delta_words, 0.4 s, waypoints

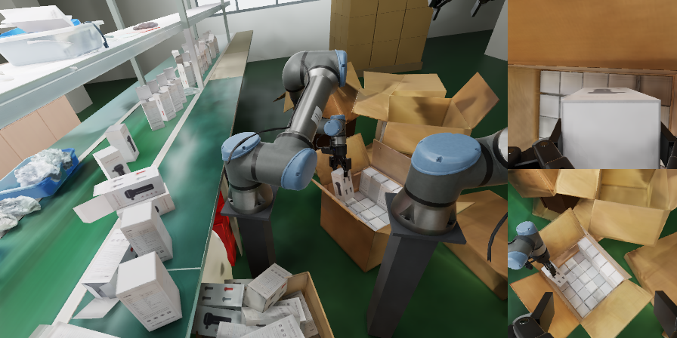R 555 138 825, 13 86 49, 96 1 -27, 88. L 359 871 1053, -1 91 -42, -45 37 81, 75. Camera 1314, -8 59 81, 99 13 0

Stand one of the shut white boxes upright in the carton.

L right 7 down 79 near 19 tipaway 2 cw 2 tipleft 1 open 1
